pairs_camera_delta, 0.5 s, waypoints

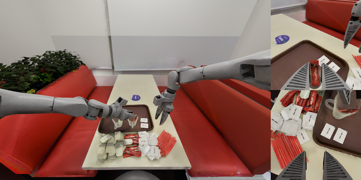R 170 221 719, -20 88 43, -34 -47 81, 50. L -16 180 741, 55 26 79, 70 36 -61, 33. Base. Camera 637, 1 -87 -50

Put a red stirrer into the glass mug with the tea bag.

R: position x=+7 y=+15 z=-13 rotation rx=+0.2 ry=-2.1 rz=-3.2 grip=-42 | L: position x=-92 y=-6 z=-86 rotation rx=-9.3 ry=-2.8 rz=+9.5 grip=+1 | base forward=+0 left=+0 turn_left=+0.0
